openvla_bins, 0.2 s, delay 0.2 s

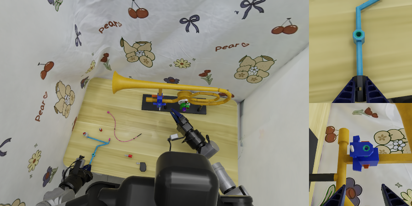R 95 47 1214, -65 -69 31, 1 -42 -91, 49. L -368 354 1233, 18 -27 95, 96 25 -11, 15. Camera 1292, 1 -41 -91

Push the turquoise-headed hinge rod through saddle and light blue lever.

128 128 128 128 128 128 118 129 124 119 129 129 129 0
